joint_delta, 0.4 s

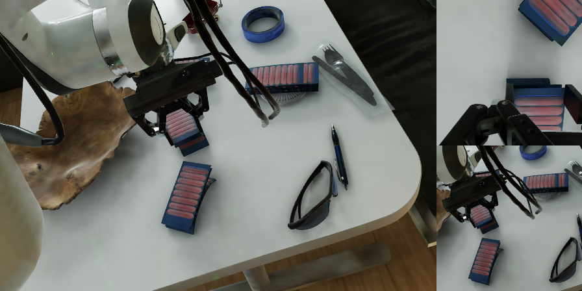R joints 11 21 3 -133 -4 147 -13, 464 116 55, -15 -7 -99, -50 87 2, 56. Camera -17 -219 717, 54 31 -78, 18 -95 -25

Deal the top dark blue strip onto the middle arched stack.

R515516488508489519526488
